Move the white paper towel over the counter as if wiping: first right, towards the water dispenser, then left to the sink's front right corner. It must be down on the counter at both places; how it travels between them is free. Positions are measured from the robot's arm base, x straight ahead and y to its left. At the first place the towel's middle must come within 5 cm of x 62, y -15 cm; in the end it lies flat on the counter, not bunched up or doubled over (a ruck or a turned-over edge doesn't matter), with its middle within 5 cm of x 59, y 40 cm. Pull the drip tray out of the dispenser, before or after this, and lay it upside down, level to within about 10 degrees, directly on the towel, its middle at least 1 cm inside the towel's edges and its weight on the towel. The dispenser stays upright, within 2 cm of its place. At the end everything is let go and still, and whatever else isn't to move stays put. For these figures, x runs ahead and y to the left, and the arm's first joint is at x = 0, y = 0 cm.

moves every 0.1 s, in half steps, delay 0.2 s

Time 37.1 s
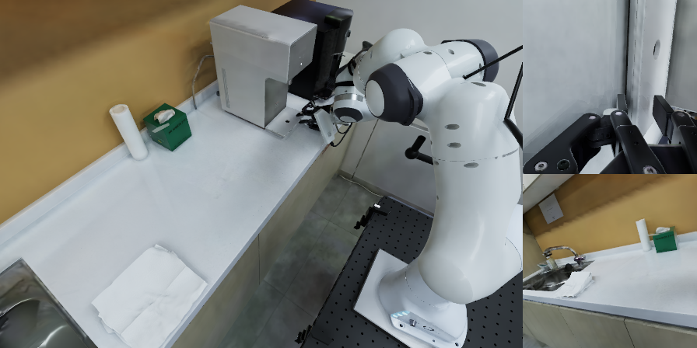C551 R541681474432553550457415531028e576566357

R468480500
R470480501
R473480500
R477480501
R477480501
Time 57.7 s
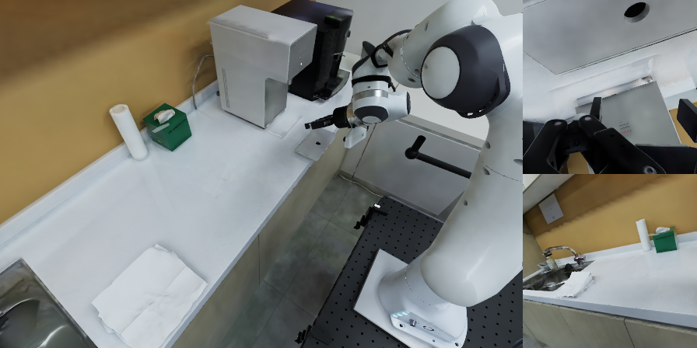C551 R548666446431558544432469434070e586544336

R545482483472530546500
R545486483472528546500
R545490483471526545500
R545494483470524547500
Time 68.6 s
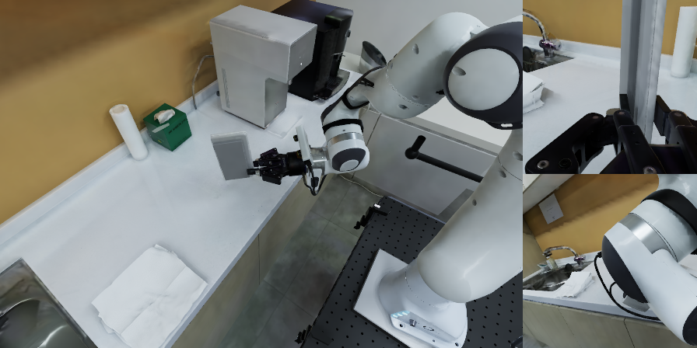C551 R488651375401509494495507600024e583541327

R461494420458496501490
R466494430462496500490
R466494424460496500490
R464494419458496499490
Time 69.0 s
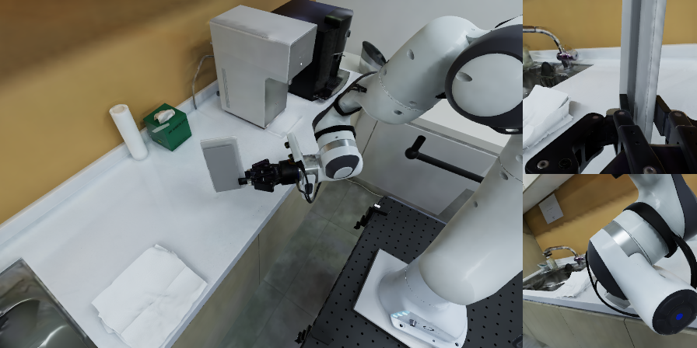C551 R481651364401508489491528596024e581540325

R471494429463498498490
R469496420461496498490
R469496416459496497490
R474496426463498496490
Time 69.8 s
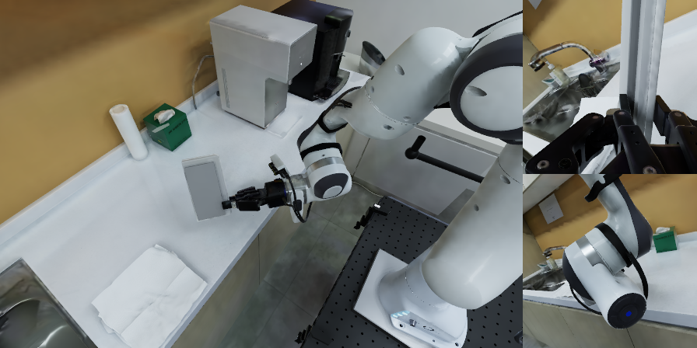C551 R471652343402506482490562578024e577540322

R473498415459496495490
R476498427464498495490
R475502422462496494490
R472502417459496495490
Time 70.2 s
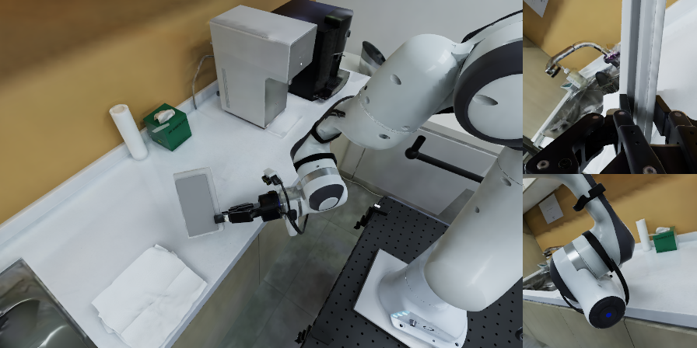C551 R467652331402505479490576564024e575540320

R476502427463498496490
R473506422461498496490
R470510417459498495490
R472512424463498496490
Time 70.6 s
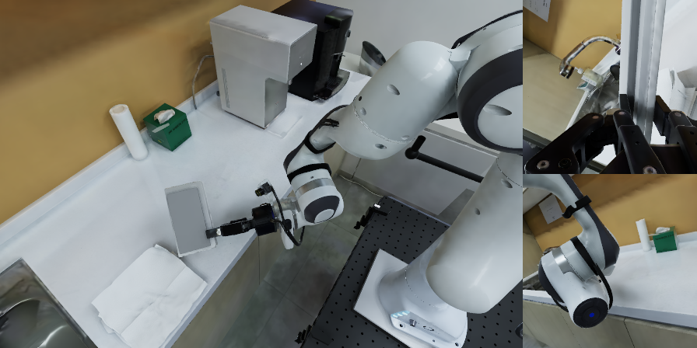C551 R463652320403505476492587549024e573540318

R472514417463498496490
R469516414461498496490
R467516414461498498490
R466518411463500498490
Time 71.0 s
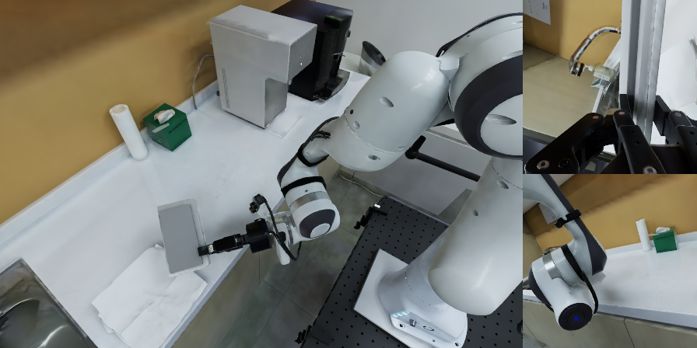C551 R461654310404504474494594535024e570541317

R464520410466500500490
R465522415468502500490
R467526414472502501490
R467530414474504502490
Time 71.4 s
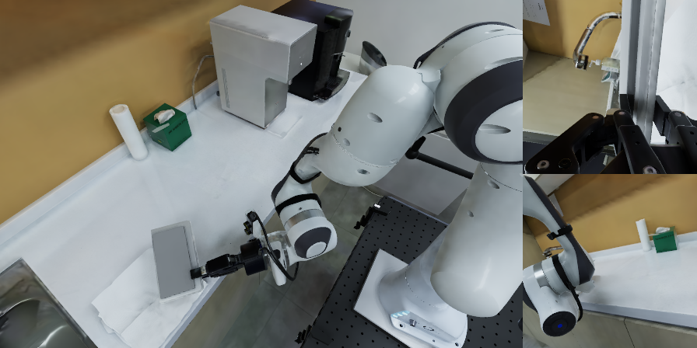C551 R457657295404503472498599517024e564544317

R469530420478506503490
R471534427482506503490
R474534439486506504490e441556538
R475532448491506503490e446556541
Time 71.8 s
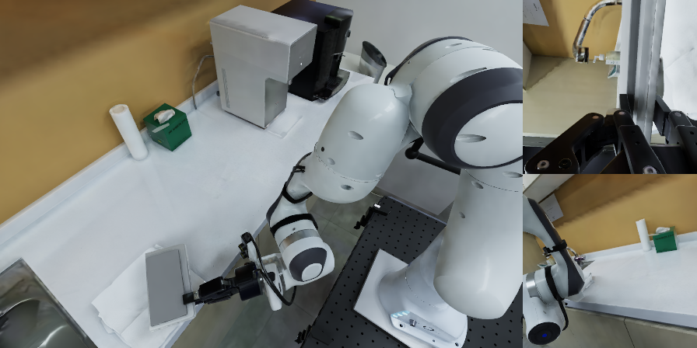C551 R455661284404502472500600507024e559548318

R478528459494506504490
R480520479496506505490
R482520490498506506490
R484520497500508506490e470548547
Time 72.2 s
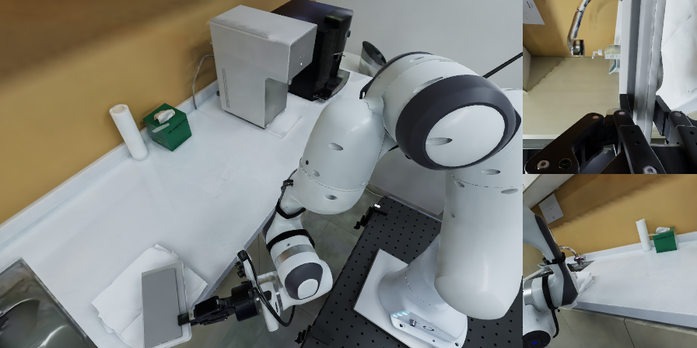C551 R453665274404502472502600500024e553553322

R486520498502506507490e471550549
R488522498502506507490
R488522498502504507490
R489520494502504507490
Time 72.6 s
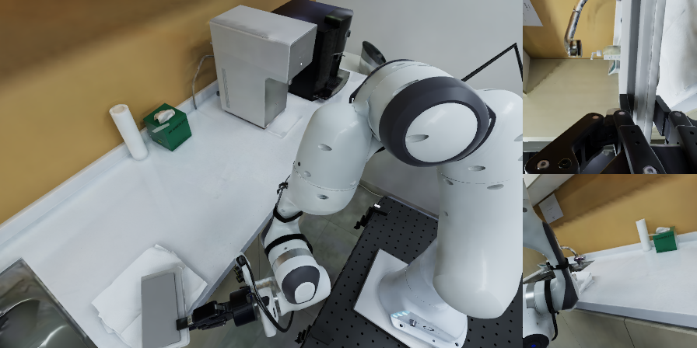C551 R452668274404502474502600499024e550557325

R490518491501502509490e477552545
R490514491501502509490e481550546
R492510493501502509490
R492508498501502509490
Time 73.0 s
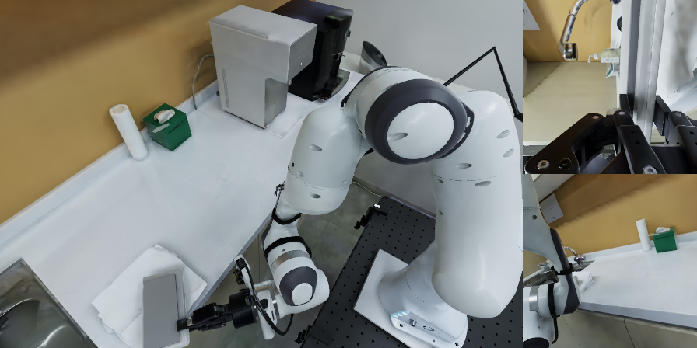C551 R451671273403502474503600499024e548560329

R494504498504500508490
R495500496504500508490
R496498494504500508490
R496498492504500508490
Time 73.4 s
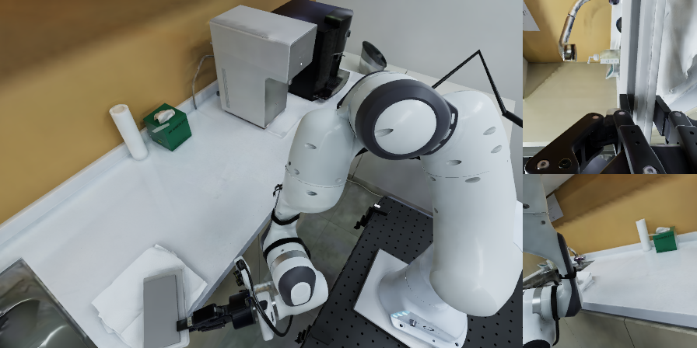C551 R451672274403502475502600499024e548563332

R497498495502500507490
hold
hold
hold
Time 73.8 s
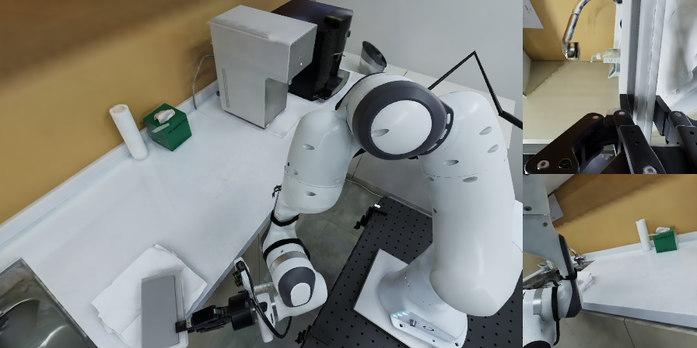C551 R451671273403500475500600500024e547564332

hold
hold
hold
hold
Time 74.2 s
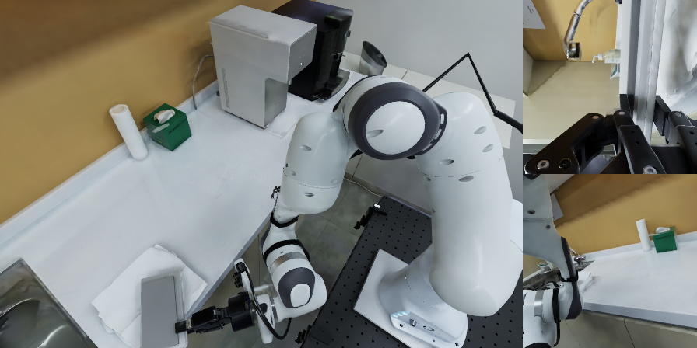C551 R450672273403499475499600500024e547566333

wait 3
R501508498
R501518498
R501528498
R499536496e482544528
R498540493e481550532
R496538492
R495534496
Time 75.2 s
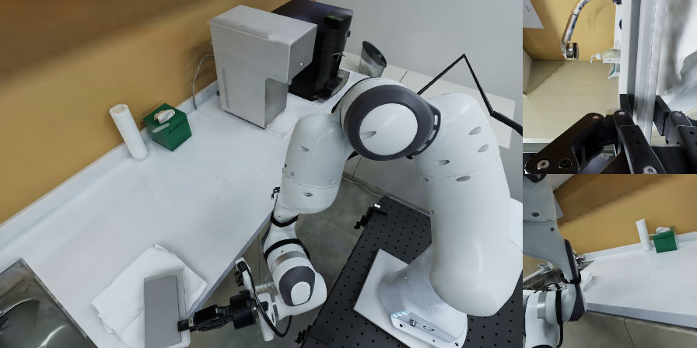C551 R451675273403499474499600501024e546568335

R494526500
R494518500e497534528
R496514499e500530527
R496510499500502500514
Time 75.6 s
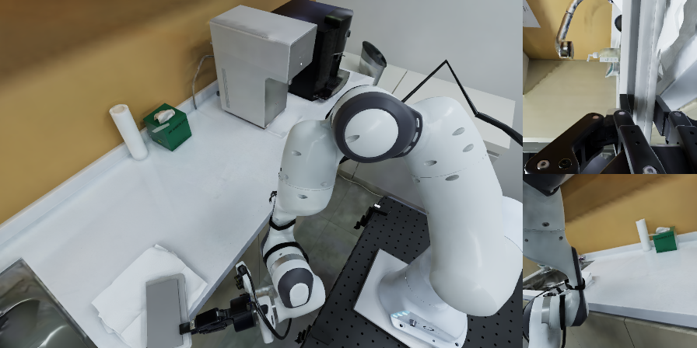C551 R451678273403499475499600500024e544572337

R496506499498502499512
R497502495498500499512
R497502495498500499506
R497504495
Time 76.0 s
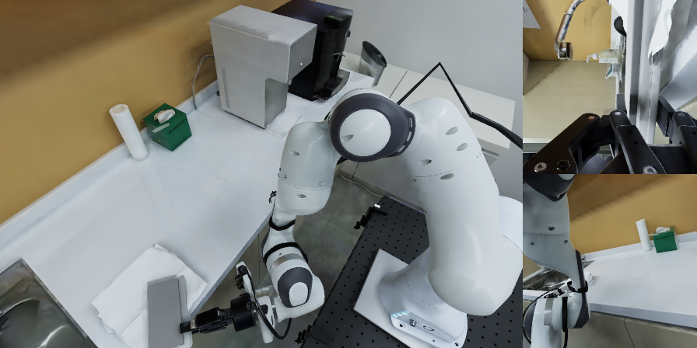C551 R451679274403499475498600500036e544575339

R499506496
R499506497
R501506498
R501506498
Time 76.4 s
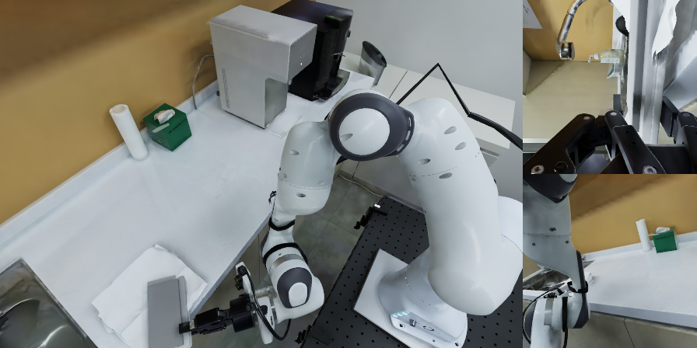C551 R451679273403498475498600500036e544575340

R501504498
hold
R510502503503500499509
R517500506503500499509
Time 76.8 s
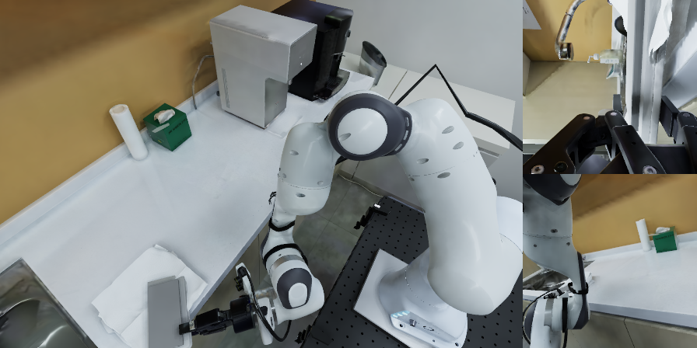C551 R451680273403498475499600499036e544576341

R537498510501500498524
R556496514500500500516e525488521
R582478520500500500531e543466523
R596458527500500500522
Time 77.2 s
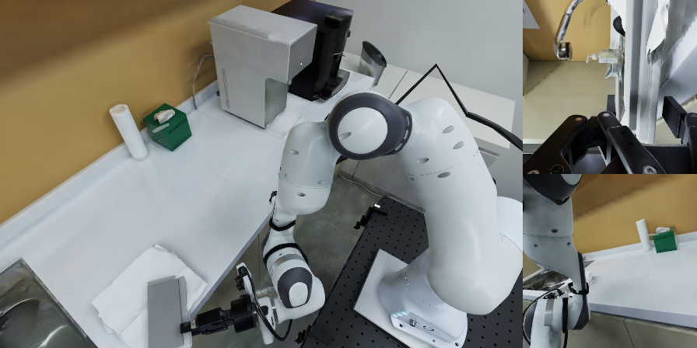C551 R452680273403499475499600500050e545576342

R594444529499502502521
R587438524501502503513
R562448516503500503505
R542460507
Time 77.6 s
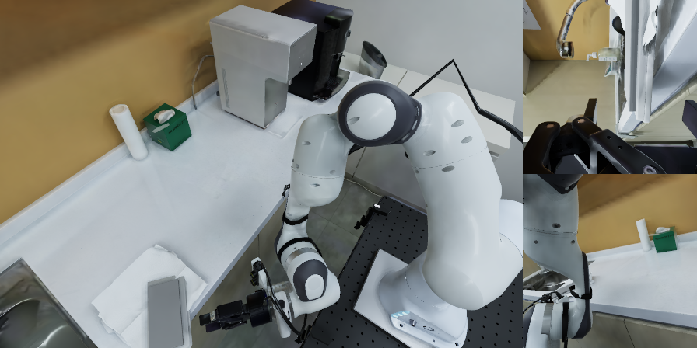C551 R463677277403500476500600499084e551573346

R526470504
R518476502
R516480503
R511484504
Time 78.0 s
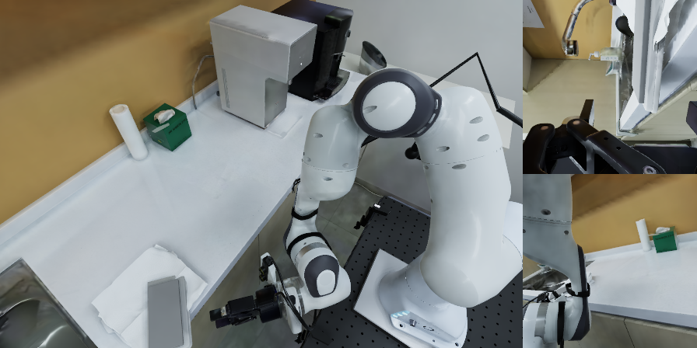C551 R467674277403500475500600501084e555568345

R507490504
R503496505
hold
hold
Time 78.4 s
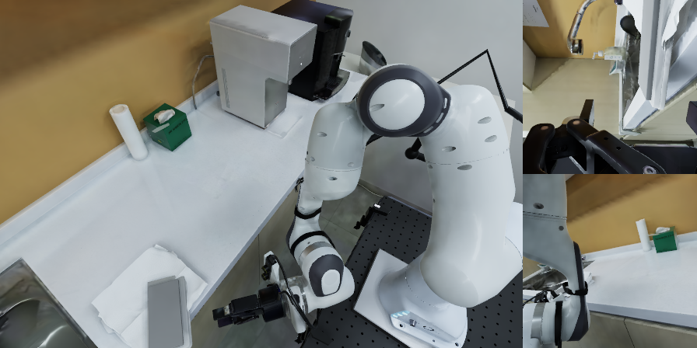C551 R469672278403499475499600501084e555566344

R498506499
R498506499
R499506497
R497504497
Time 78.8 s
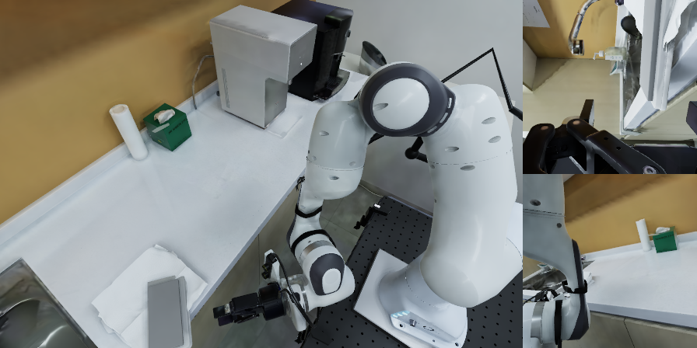C551 R469672278403499475499600500084e556565343

R496504499
R496502501
R497502501
R497502501
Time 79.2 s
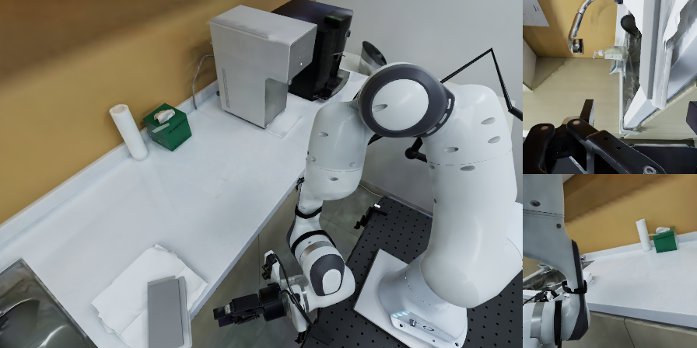C551 R469672278403499474499600500084e555565343

hold
hold
hold
hold
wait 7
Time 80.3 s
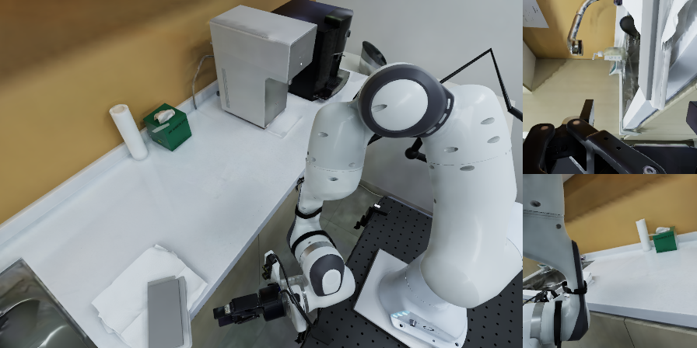C551 R469672278403499475499600500084e555565343

hold
hold
hold
hold
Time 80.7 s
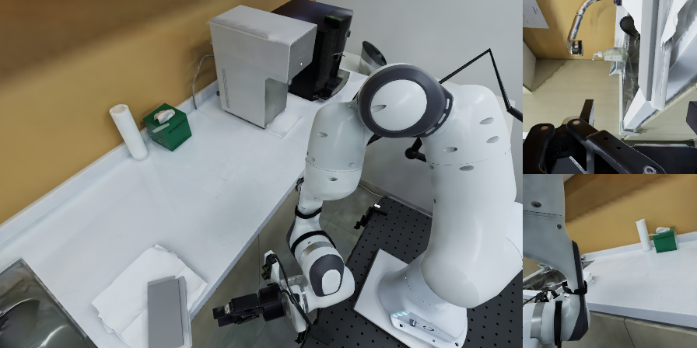C551 R469672278403499475499600500084e555565343

done
